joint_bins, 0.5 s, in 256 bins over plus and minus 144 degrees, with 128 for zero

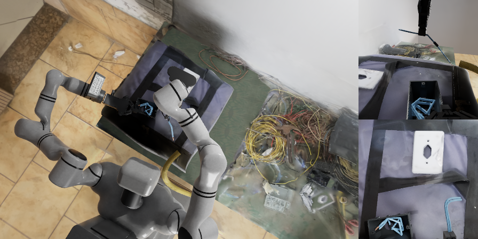R joints 119 83 -128 -41 -79 -106 -120, 344 36 500, 8 8 -99, 3 -100 -8, 3. L joints -9 -71 81 80 55 93 -101, 287 189 416, 15 -88 -45, -99 -17 1, 1. Camera 124 -112 1520, 19 11 -98, 46 -89 -1

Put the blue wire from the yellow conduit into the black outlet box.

132 134 128 129 126 135 128 0 128 128 128 128 128 128 128 0
